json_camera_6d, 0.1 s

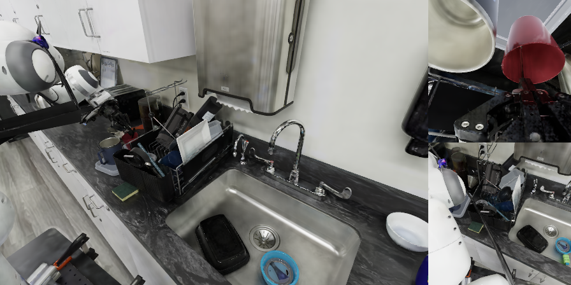R -399 -48 1009, 56 74 36, 7 -48 87, 2. Camera 740, -3 -86 -51
{"arm": {"position": [-0.399, -0.048, 1.009], "rotation": [-0.823, 0.465, 0.326, 0.075, -0.481, 0.874], "gripper": 0.002}}

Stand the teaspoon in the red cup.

{"arm": {"position": [-0.399, -0.050, 1.020], "rotation": [-0.809, 0.473, 0.350, 0.074, -0.509, 0.858], "gripper": 0.026}}
